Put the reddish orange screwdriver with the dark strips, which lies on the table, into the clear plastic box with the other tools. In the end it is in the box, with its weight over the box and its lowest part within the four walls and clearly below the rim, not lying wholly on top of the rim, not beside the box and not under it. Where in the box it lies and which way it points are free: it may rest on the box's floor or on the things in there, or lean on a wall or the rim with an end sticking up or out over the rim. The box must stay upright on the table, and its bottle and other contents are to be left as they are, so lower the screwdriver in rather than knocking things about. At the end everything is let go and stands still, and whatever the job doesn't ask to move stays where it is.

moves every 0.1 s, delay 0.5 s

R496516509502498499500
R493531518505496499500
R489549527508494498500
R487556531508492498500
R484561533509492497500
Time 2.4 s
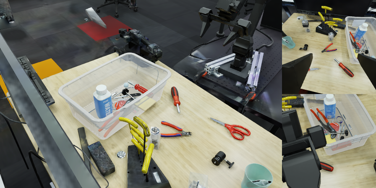C539 R561599445447563444426498568087

R485561532509491498500
R486563532509491498500
R486565532508491498500
R472558515507489498500
R458550498507487499500
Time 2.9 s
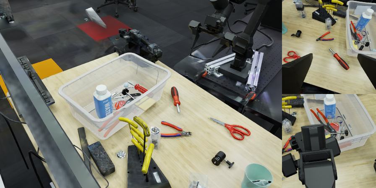C539 R557620457454571446421495561087

R465538489504490500500
R479532491502494501500
R492518495
R497506498
hold
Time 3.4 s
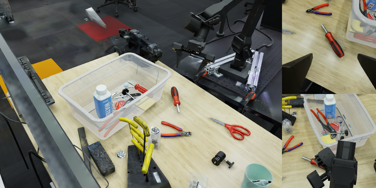C539 R544653469468580450410491543087

hold
R502499506
R504499512501501500500
R500516503500501499485
R493531490499500500485
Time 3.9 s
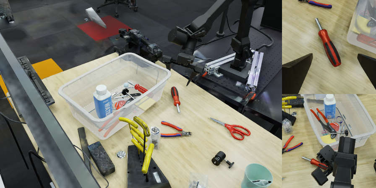C539 R539661466471581449408490538087

R492532487499500500491
R494524490
R495517494
R496513495
R498507497500500500460
R499502499500500500460
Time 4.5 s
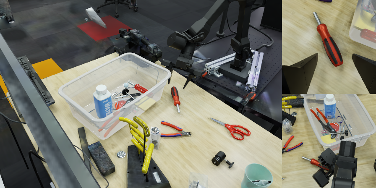C539 R538670466470581449408490538069

R500500500500500500469
R499499500500500500488
R500500500500500500490
R500500500500500500490
R500500500500500500490
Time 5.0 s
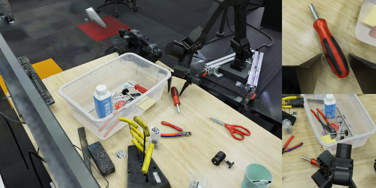C539 R537675464471581449408491538041

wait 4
R504490503499501501490
R509480507
R521465509495505503490
R531453509492508505490
R526440499491509504490
R516432489492507503490
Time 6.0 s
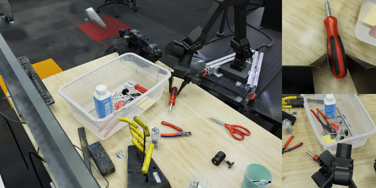C539 R537674464470581449408490538029

R490431486494510501490
R469436487495514499490
R447454492497518498490
R436472496498520497490
R431489498499522496490
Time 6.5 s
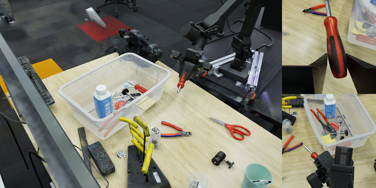C539 R547652466460574445413490549029

R432498498499521496490
R447505499499517496490
R462507499500512497490
R482504499500506499490
R494501500
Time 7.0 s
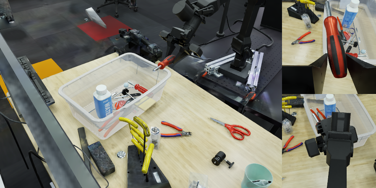C539 R525630461448572454430495572029

hold
hold
hold
hold
hold
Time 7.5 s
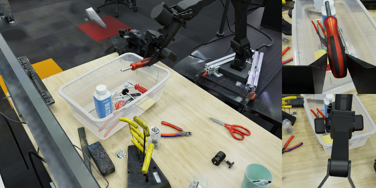C539 R505633461443575467448497585029

hold
R488507500501504499490
R475516501502508498490
R464522502503512497490
R460527502503513496490
R459528498502512497490
R460530495502511498490
R463533493501510499490
R466536492499508499490
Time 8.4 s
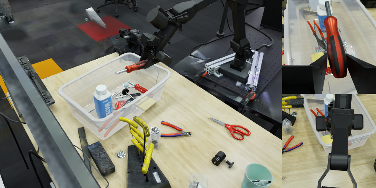C539 R497638461442577474455497589029

R475539487498504500490
R483539482498502501490
R491532482498500501490
R495525486
R496518492
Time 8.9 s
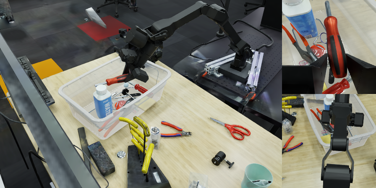C539 R480653459441580486471495595029

R496515497500499500490
R498507499
hold
hold
hold
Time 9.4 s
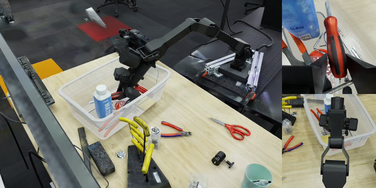C539 R474670452440579485473498596029

hold
R500501500500500500518
R499500501500500500518
R500501500500500500514
hold
hold
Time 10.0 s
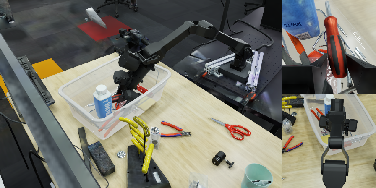C539 R473672451440579485473497596029

hold
hold
R504489502500500500505
R508478503499500500505
R503457513498500500521
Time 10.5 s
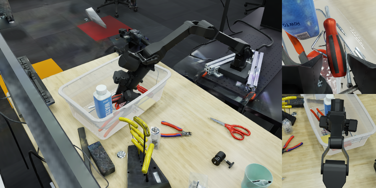C539 R473673452440579485473497596046

R497445521497500499518
R506437517498500501525
R518435506499500504515
R519450497500499504509
R512462499500499503500
R505481502
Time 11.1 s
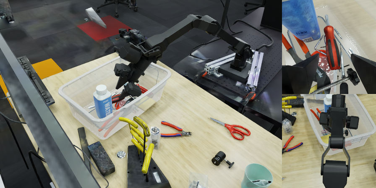C539 R474661454441579483472499596066

R502493501
hold
hold
hold
hold
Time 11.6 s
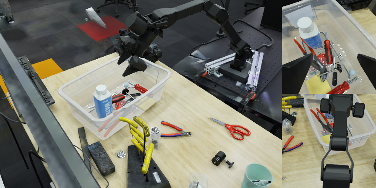C539 R479635457437575481472500596086

hold
hold
hold
hold
hold
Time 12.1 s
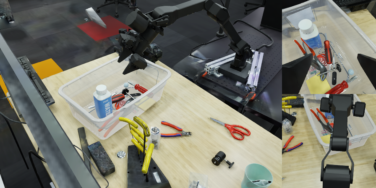C539 R479635457437575481472500596086

hold
hold
hold
hold
hold
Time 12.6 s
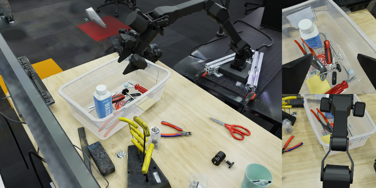C539 R479635457437575482472500596086

done
